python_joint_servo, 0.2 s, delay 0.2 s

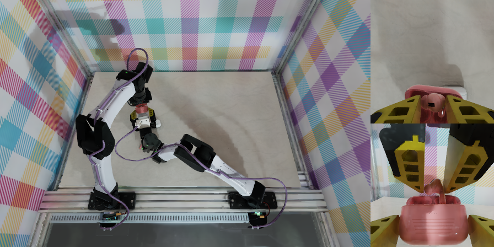R joints 64 154 99 76 49 -15, 389 192 129, 95 21 23, 21 -98 1, 60. L joints -20 113 107 -68 -15 -34, 425 198 162, 32 16 -93, 30 -95 -6, 22. Camera -150 -24 942, 50 1 -87, 0 -100 -1
right.servo_j([1.111, 2.689, 1.720, 1.328, 0.852, -0.268])
right.gripper.move(0.060)
left.servo_j([-0.355, 1.971, 1.864, -1.193, -0.267, -0.596])
left.gripper.move(0.022)

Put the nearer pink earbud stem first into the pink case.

right.gripper.move(0.019)
left.servo_j([-0.386, 1.929, 1.790, -1.097, -0.315, -0.587])
left.gripper.move(0.019)
